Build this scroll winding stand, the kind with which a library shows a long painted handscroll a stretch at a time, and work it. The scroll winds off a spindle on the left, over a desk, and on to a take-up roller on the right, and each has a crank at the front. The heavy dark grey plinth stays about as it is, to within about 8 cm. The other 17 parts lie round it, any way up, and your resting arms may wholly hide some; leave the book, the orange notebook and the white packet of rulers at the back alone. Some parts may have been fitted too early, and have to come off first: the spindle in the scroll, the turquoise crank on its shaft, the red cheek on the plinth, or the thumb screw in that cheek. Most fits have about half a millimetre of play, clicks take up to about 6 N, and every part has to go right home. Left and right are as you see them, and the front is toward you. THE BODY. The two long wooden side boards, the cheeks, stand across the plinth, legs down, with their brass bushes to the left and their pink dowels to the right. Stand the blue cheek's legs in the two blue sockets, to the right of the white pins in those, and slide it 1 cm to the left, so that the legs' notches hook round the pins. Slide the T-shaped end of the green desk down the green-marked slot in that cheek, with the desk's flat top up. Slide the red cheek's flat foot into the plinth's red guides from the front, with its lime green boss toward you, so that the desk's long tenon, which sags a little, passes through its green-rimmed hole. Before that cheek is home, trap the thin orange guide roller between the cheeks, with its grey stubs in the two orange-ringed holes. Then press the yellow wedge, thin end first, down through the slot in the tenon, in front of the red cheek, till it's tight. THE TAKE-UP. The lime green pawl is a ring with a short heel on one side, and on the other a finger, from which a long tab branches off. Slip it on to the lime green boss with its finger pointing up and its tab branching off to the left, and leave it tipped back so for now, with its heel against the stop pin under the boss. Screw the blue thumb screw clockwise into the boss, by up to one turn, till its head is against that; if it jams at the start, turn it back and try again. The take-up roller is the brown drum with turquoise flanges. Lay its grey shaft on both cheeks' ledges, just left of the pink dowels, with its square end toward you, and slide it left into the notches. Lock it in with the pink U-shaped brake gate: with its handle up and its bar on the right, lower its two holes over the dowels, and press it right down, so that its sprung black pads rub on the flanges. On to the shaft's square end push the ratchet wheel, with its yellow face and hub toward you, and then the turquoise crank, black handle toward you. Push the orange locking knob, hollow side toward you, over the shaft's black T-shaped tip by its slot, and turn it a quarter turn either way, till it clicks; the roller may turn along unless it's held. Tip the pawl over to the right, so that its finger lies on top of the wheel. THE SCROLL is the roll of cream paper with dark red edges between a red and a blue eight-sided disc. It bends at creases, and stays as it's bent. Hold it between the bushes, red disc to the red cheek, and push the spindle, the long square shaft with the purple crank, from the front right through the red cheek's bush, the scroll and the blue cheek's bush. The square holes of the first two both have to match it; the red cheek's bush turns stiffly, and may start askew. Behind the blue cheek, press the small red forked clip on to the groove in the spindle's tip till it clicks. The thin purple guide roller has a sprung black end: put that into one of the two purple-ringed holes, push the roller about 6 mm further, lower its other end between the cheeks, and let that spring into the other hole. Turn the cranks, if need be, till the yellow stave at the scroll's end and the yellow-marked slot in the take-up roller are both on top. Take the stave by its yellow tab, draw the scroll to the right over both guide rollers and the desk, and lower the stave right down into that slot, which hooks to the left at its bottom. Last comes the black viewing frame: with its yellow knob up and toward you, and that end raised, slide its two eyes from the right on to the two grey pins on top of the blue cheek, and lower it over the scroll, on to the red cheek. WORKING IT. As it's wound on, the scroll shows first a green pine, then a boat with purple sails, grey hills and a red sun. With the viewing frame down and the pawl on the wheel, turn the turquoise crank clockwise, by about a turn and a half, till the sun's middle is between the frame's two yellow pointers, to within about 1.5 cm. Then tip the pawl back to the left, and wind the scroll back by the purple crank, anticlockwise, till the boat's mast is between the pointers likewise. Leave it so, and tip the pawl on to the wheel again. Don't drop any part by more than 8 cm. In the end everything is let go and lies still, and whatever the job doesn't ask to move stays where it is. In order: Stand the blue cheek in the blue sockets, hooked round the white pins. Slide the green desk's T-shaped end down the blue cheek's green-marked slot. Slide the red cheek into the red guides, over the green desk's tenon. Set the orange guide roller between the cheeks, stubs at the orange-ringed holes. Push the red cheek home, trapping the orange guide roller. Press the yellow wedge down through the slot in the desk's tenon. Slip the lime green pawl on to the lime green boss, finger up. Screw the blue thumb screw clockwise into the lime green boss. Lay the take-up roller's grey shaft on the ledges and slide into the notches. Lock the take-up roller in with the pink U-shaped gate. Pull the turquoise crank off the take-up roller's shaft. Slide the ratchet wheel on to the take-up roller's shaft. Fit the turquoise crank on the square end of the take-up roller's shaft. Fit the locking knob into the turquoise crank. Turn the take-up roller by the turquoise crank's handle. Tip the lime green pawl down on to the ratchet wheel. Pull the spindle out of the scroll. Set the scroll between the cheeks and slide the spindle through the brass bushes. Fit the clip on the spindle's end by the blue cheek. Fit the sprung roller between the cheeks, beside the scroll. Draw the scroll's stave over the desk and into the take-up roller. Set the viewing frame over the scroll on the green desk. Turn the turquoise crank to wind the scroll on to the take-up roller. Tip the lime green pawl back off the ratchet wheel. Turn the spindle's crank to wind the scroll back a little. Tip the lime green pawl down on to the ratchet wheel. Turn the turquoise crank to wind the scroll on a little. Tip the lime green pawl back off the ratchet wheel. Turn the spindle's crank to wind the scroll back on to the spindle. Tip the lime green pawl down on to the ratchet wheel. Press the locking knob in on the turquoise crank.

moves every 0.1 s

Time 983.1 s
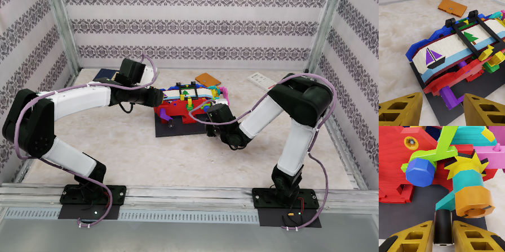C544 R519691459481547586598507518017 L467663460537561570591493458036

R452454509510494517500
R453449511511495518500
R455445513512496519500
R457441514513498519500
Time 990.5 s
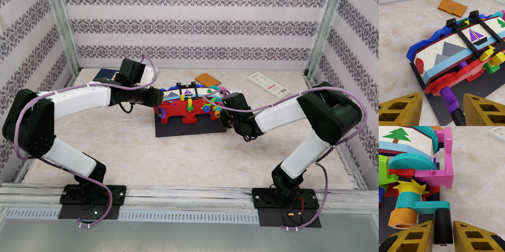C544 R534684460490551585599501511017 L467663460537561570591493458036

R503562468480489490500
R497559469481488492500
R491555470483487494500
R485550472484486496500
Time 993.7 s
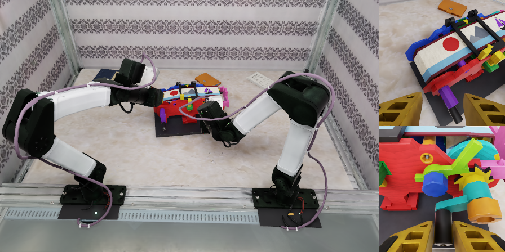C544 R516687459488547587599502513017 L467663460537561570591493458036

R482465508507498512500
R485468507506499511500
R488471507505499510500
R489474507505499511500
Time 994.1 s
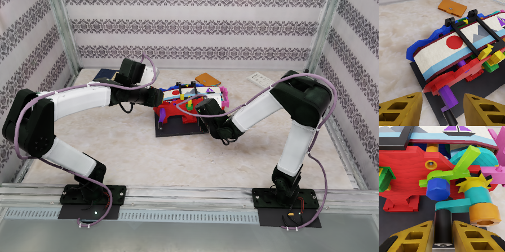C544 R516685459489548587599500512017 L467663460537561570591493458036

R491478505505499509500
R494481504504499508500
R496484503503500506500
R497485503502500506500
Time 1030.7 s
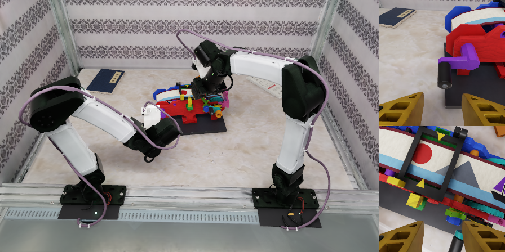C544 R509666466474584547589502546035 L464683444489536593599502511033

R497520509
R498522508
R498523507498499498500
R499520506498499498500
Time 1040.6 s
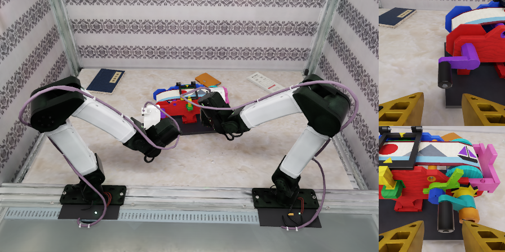C544 R517677456487548587599502513035 L464683444489536593599502511033

R493504507499496500500
R496503505499497500500
R497504503498498500500
R498506503498499499500
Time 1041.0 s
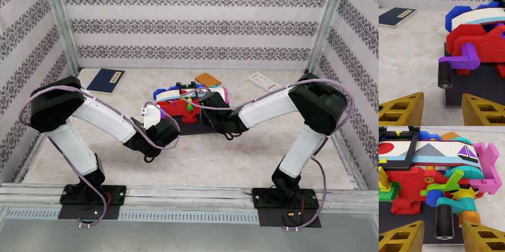C544 R517678457488548587599502512035 L464683444489536593599502511033

R499507502497499498500
R499505502
R498501502
R497500501
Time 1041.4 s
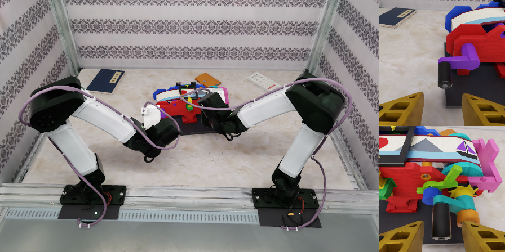C544 R518680458490549586599500512035 L464683444489536593599502511033

R497501501
R497500501
R497500501
R496500500
R496500500
R496500500
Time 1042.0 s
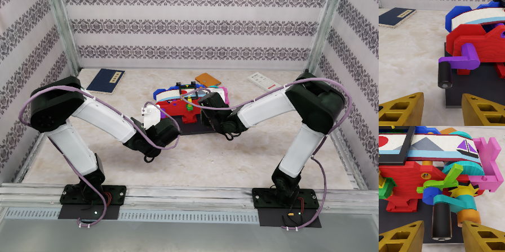C544 R518680458489550586599501512035 L464683444489536593599502511033

R497499500
R498498501
hold
hold
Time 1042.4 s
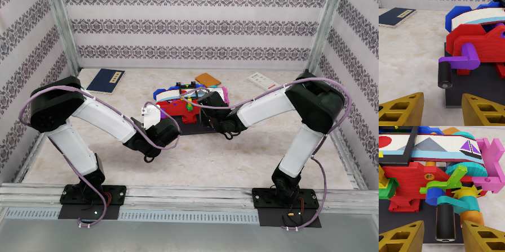C544 R517680458488550586599501513035 L464683444489536593599502511033

hold
hold
R501500500501500501495
R501500500501500501495
R501500500501500501490
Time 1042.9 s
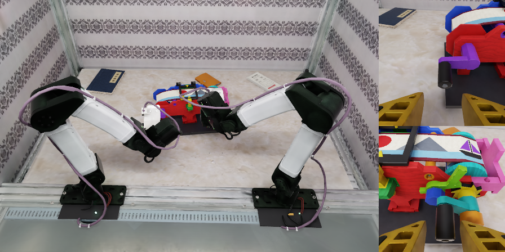C544 R517680458488551585599500513029 L464683444489536593599502511033

R500500500501500501490
R500500500501500501490
R500500500501500501490
R500500499500500501491
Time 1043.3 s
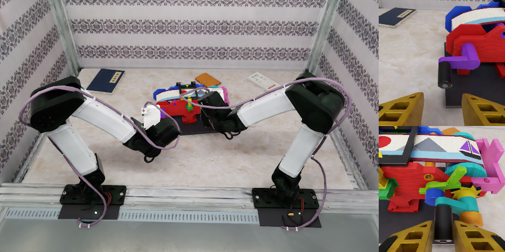C544 R517680458488550586599500513017 L464683444489536593599502511033

R500500499500500501492
R500500499500500501495
R500500499500500500495
R500500499500500500505
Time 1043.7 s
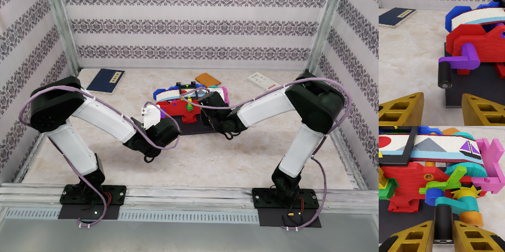C544 R517680458488550586599501513016 L464683444489536593599502511033

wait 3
R509490505504505500500
R518479509507509500500
R519481507506507500500
R520484506504506499500
R518488504503505498500
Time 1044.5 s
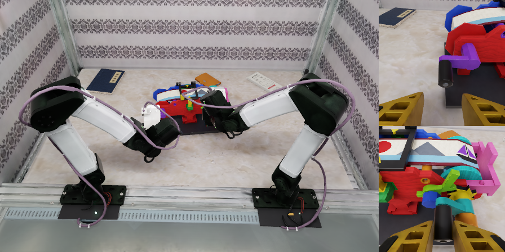C544 R519678458488549586599502513016 L464683444489536593599502511033

R518491503502505497500
R519492502501504497500
R519492502501504497500
R518493502501504496500
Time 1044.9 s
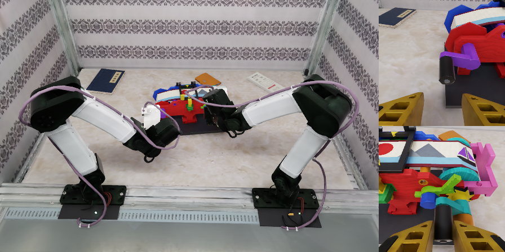C544 R520678458486550586599503514016 L464683444489536593599502511033

R516495502501505495500
R515496502501505495500
R515496502501505495500
R515496502501505495500
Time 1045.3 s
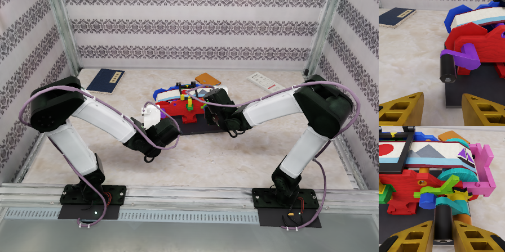C544 R520677458486550586599503514016 L464683444489536593599502511033

R514496502501505496500
R512497502501505496500
R509498502501504497500
R507499502501503498500
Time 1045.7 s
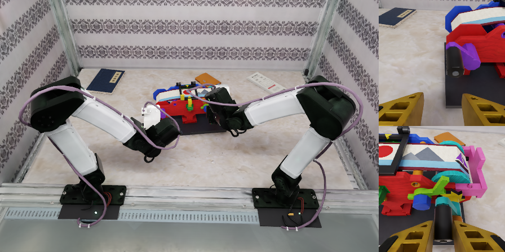C544 R522676459489550586599500513016 L464683444489536593599502511033

R505500502501503498500
R504500501
R503500501
hold
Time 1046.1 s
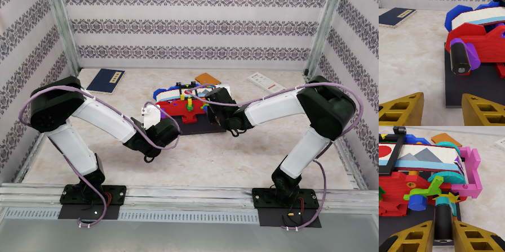C544 R523676459491549587599499511016 L464683444489536593599502511033

hold
hold
hold
hold
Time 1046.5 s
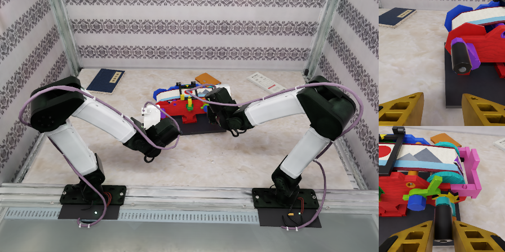C544 R523676459491549587599498511016 L464683444489536593599502511033

hold
hold
hold
hold
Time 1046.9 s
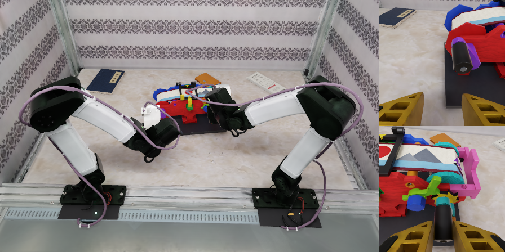C544 R524676459492549587599498511016 L464683444489536593599502511033

hold
hold
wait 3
R497499500500499501490
R496498500
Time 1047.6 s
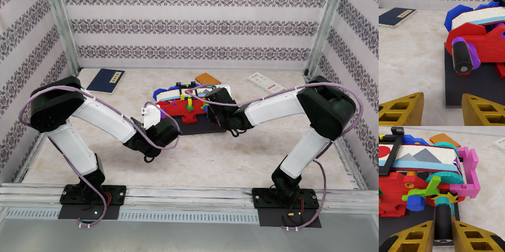C544 R524676459492549587599498510016 L464683444489536593599502511033

R496498500500499501520
R496498500500499501520
R495498500500498501515
R488499498499494503500
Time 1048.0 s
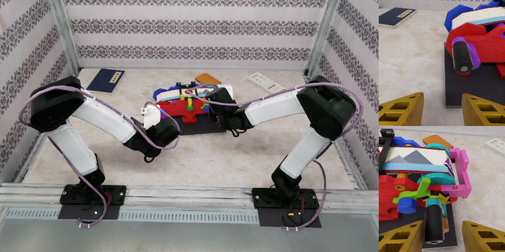C544 R526676459496548588600497506035 L464683444489536593599502511033

R487499498499494502500
R488499498499494502500
R488499499499494502500
R488499499499494502500
R497499490498497500500
R505500484497500498500
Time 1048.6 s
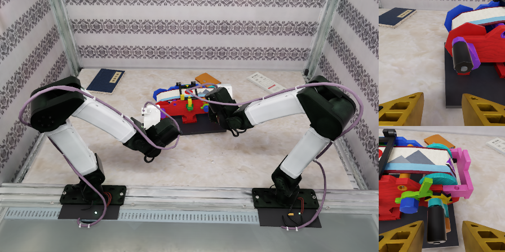C544 R525676459495549587600497507035 L464683444489536593599502511033

R512500479496503496500
R516498479497505496500
R506491482500502500500
R495484485503497503500
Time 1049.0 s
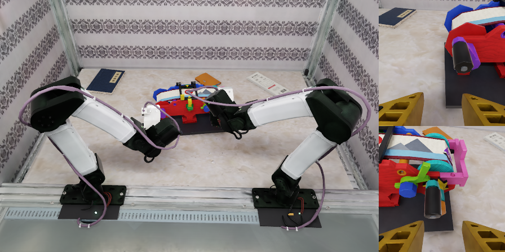C544 R526675453496552586600495508035 L464683444489536593599502511033

R493484490503497504500
R497488494503499503500
R501494497
R502496497
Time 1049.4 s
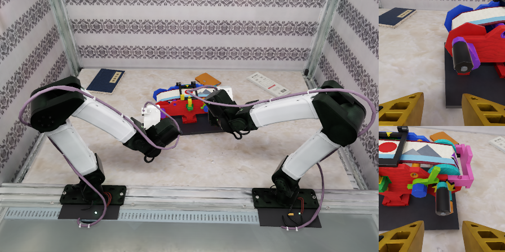C544 R524673452492550586599497510035 L464683444489536593599502511033

R503496498
R503496498
R503496498
R502497498
R502499499
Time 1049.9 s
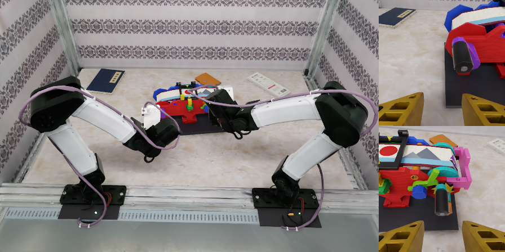C544 R525672452493549587600498509035 L464683444489536593599502511033

hold
hold
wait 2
R508491498494499501500
R515480496489499502500
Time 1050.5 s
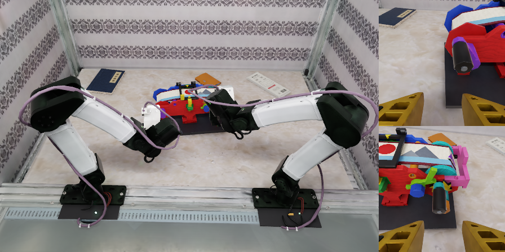C544 R526671451494550586600497509035 L464683444489536593599502511033

R519469495483497504500
R520467493479496505500
R516480492473493503500
R512493491469491501500
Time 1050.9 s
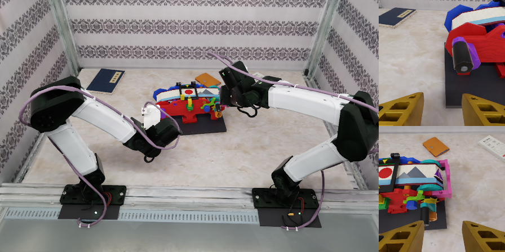C544 R534655453491560580600507506035 L464683444489536593599502511033

R502507497467489501500
R492517502466487501500
R481529509466487502500
R475531512469487503500
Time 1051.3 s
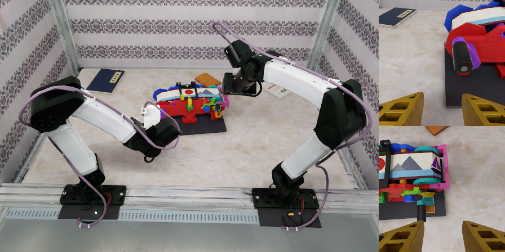C544 R534656458488579560599510506035 L464683444489536593599502511033

R476526509476488504500
R478522507481490504500
R480518506485491504500
R481516508488493504500
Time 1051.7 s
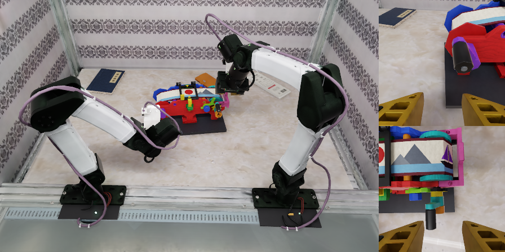C544 R529661463484588546599513509035 L464683444489536593599502511033

R484516507489493504500
R487515505490494503500
R488512505491494503500
R489511505492495503500
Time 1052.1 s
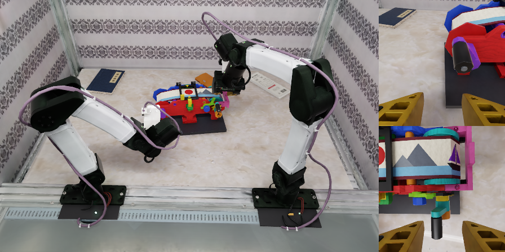C544 R527663465483590540598515509035 L464683444489536593599502511033

R489512504492495503500
R490513504492495503500
R490512504492495502500
R492511502493495502500
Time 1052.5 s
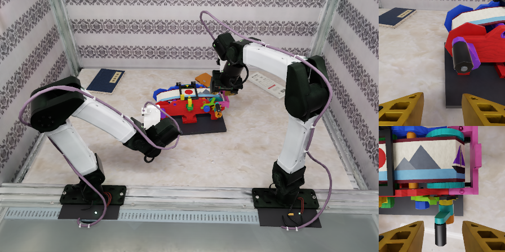C544 R525665467482591537598516509035 L464683444489536593599502511033

R494509500495495502500
R495508498495496502500
R495508498495496502500
R495508498495496502500
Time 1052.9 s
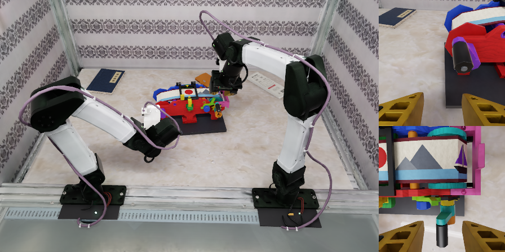C544 R525665467481592535598517510035 L464683444489536593599502511033

R496507499496496502500
R497505500497497501500
R498502500
hold
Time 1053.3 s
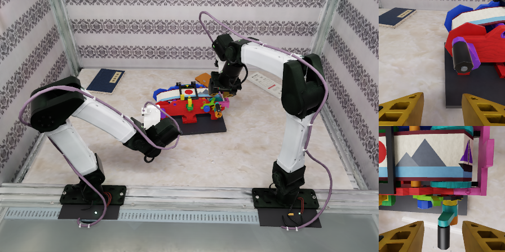C544 R524667467479592532598518512035 L464683444489536593599502511033

hold
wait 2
R498506505501500501500
R496511510502500501500
R494514513503500502500
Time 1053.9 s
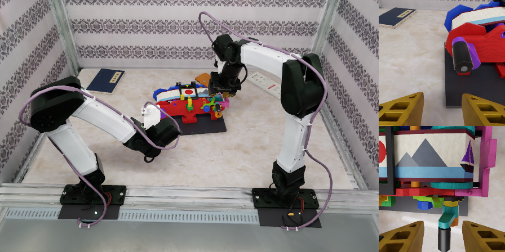C544 R523668468478593531597518513035 L464683444489536593599502511033

R494514513503500502500
R495514510503500502500
R497514508
R497515507
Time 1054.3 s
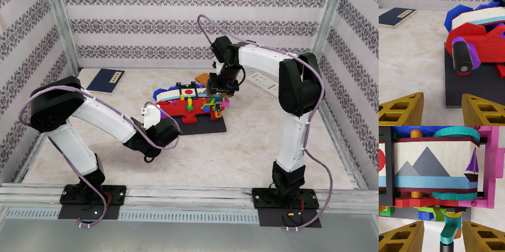C544 R522670470477592533597519513035 L464683444489536593599502511033

R498515506
R499514502500501500500
R501514499499501499500
R501512498
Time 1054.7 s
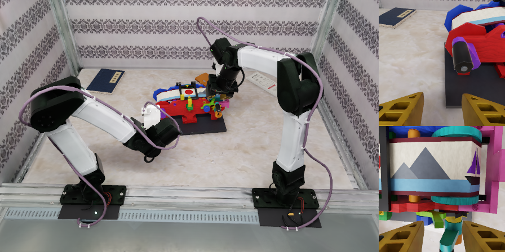C544 R522672471477592532597519513035 L464683444489536593599502511033

R501511498
R501510498
R500509499
R500509499
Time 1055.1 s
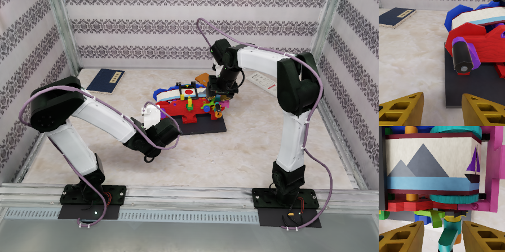C544 R522673470478592532597519513035 L464683444489536593599502511033

R500508500
R500508500
R500505501
R500502501
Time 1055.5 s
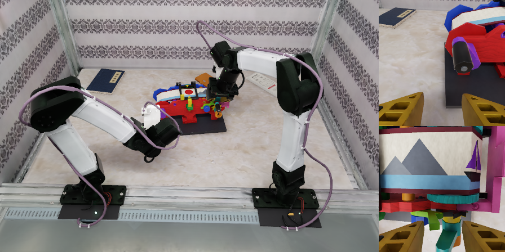C544 R522675470478592532597519513035 L464683444489536593599502511033

hold
hold
hold
hold
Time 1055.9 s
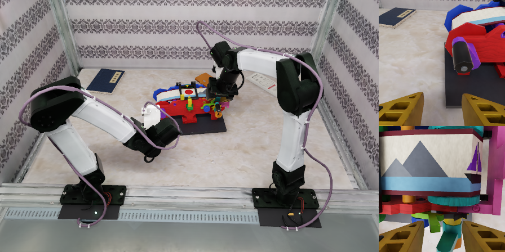C544 R522675470478592532597519513035 L464683444489536593599502511033

hold
R497500499498502499500
R492500498498504499500
R490500498498503498500
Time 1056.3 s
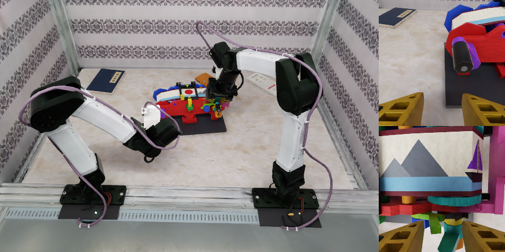C544 R521676470478592531597520510035 L464683444489536593599502511033

R489498498498503497500
R489494499499502497500
R489493499499502497500
R487493498
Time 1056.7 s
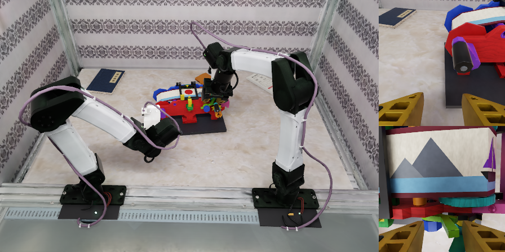C544 R517676470480593531598518508035 L464683444489536593599502511033

R484493498500501498500
R482494497
R483496496
R480496496500499499500
